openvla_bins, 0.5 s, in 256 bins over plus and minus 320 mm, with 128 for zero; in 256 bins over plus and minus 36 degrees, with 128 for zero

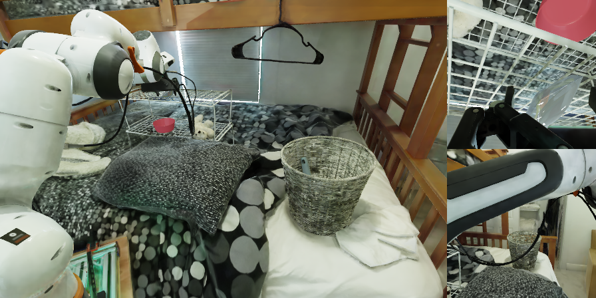R -281 -272 1092, 4 40 92, -100 5 2, 83. Camera 623, -5 -87 -49

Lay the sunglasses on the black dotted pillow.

128 128 128 128 128 128 241
